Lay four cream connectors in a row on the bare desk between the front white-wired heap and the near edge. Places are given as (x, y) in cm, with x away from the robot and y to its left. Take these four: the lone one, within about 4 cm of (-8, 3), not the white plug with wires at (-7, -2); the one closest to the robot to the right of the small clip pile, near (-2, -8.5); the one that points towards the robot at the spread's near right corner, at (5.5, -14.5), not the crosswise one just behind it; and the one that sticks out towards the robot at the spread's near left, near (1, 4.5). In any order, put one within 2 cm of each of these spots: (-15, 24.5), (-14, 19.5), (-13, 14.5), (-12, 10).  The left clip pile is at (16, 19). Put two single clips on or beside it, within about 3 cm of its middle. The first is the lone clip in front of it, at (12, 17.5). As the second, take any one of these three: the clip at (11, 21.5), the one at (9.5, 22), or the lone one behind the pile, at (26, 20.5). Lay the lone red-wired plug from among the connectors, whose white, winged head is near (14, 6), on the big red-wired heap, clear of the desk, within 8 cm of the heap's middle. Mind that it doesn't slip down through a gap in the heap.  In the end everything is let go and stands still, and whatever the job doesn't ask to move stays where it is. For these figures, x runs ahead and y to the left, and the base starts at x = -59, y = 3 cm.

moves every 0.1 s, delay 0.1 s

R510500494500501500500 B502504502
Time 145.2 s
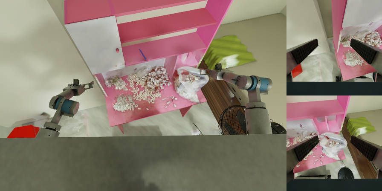C562 R602684398500568573600498501093e607635254 L399696380497568573600500504092e398637236 E500563

R522503486499502499500 B504509509
R527504484499502499500 B506514514
R526505484499502500500 B507517516
R525505483499502499500 B507518519
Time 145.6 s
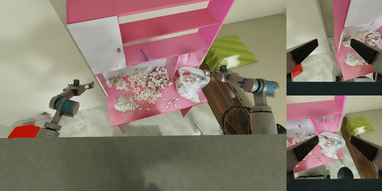C562 R609683394502568573600498499093e610635251 L398696380497569573600500504092e398637235 E500563

R525504483499502499500 B507518519
R525504483499503500500 B507518520
R526504483498503499500 B508518520
R525504482 B508519520
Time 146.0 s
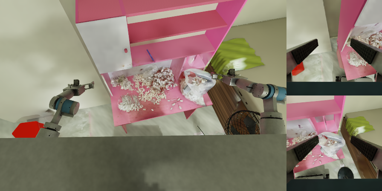C563 R622683385506568573600498494093e615634241 L401696379498569573600500503092e399637235 E500563

R524503483499502500500 B508519519
R525504482499503500500 B508519519
R524504481 B507519519
R524504482499502499500 B507518519
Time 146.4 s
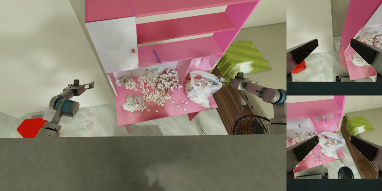C563 R631684377508568573600499490093e619634234 L400697378498569573600500503092e398638234 E500563

R524504482 B507518520
R523504481499502499500 B508518520
R524504480499503499500 B508518520
R524504481499503500500 B508519519
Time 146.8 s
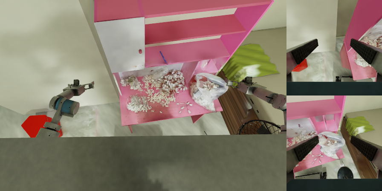C563 R637684372510568572599498488093e621631229 L396696377497569573600500504092e396637233 E500563

R524504480 B508519519
R523503480499502499500 B508518519
R523503480499503499500 B508518519
R522504480 B508518520
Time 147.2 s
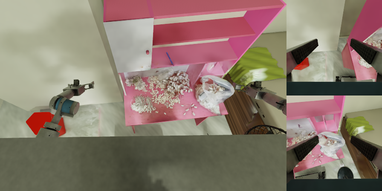C563 R649685363514568572598498482093e625630220 L398697379498569573600500502092e396638234 E500563

R522504480498502500500 B507518520
R522503480498503500500 B507518520
R522503480 B507519519
R522504479499502499500 B508519519
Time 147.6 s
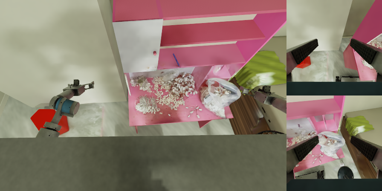C562 R658681360516568571598498480093e629623218 L398694381497569573600500503092e397635237 E500563

R521503479 B508519519
R521504478499502500500 B508518519
R522503479499503500500 B508518520
R521504478 B508518520
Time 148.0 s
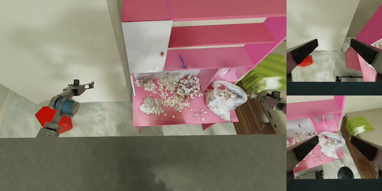C563 R673685348519568571597498476093e638623207 L404698377497569573600500503092e403639233 E500563

R520503478499502500500 B508518520
R520503478499503500500 B508518520
R520503478 B508518519
R520503478498502499500 B508518519
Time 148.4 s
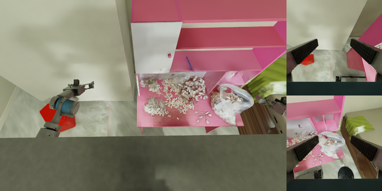C563 R677682337521568570596499472093e636616198 L400695376498569573600500503092e398635231 E500563

R520503478498503500500 B508518519
R519503478 B508518519
R519503477499502500500 B508518520
R519503477499503500500 B508518519
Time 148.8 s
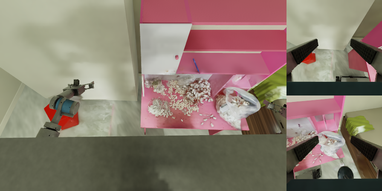C563 R687685335523568569595498470093e640613199 L401697380497569573600500503092e400638235 E500563

R518503477 B508518520
R518503477499502499500 B508518519
R518502477 B507518519
R518502477499502500500 B507519520
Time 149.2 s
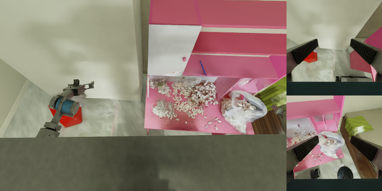C563 R693682323527568568594498465093e638606190 L400695379498569573600500502092e397635235 E500563

R518503476499503501500 B508519520
R518503476499502500500 B508519520
R517503477499502500500 B508518520
R516503476499502500500 B508518519
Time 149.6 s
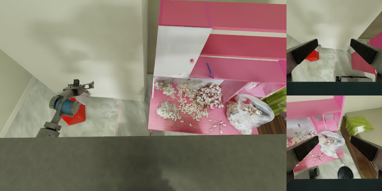C562 R700685316529568567592498462093e637604188 L398697382498569573600500502092e396638237 E500563

R509502486 B506513514
R502502496 B504509509
R500502498 B502505505
R500503498
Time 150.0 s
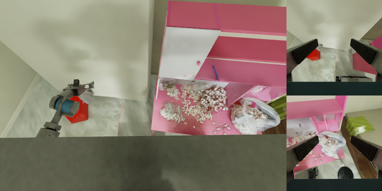C563 R703688305530568567592498460093e636605179 L398700374498569573600500503092e396641230 E500563

R500503498
hold
R494501501498500500460
R489502502497500501460
